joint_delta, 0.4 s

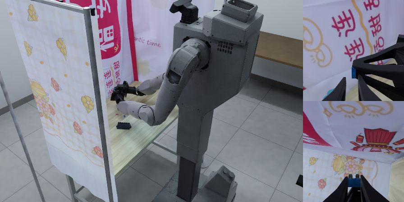R joints -32 0 -2 20 -50 -36 69, 725 -74 165, 62 74 27, 20 19 -96, 17. L joints 18 3 -28 -52 -5 -25 5, 713 -48 161, 83 -56 1, -53 -80 -27, 16. Torso joints -135. Base. Camera -555 1282 1311, 47 -68 -56, -82 -57 0

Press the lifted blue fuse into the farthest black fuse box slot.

R500500500500498500500486 L501496500500497501498501 B500500500
